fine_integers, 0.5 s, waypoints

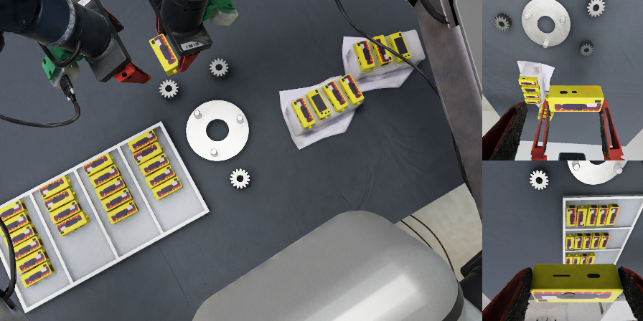R 519 -56 292, -2 35 -94, -100 8 5, 60. L 529 -6 331, -5 -37 -93, 100 -7 -3, 87. Camera 217 8 919, 15 -10 -98, -55 -84 0
51888,-5557,29204,-19515,21232,4040,5993,52863,-644,33129,20923,19626,-4370,8680

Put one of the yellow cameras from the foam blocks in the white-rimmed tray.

51951,-3970,29214,-19573,21123,3940,4668,52839,-664,33137,20928,19623,-4367,8680
